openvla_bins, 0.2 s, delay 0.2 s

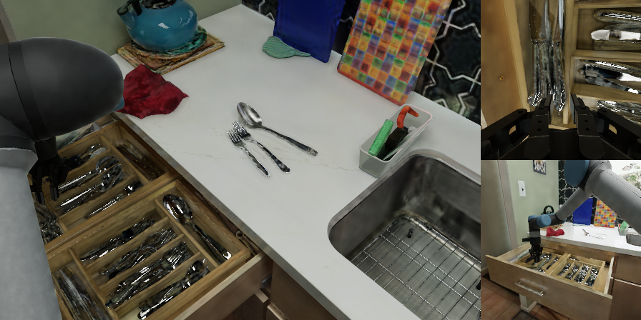R -466 85 1056, -4 90 43, 71 -27 65, 23. Camera 716, 0 -71 -70

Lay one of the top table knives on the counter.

127 134 130 128 128 128 69
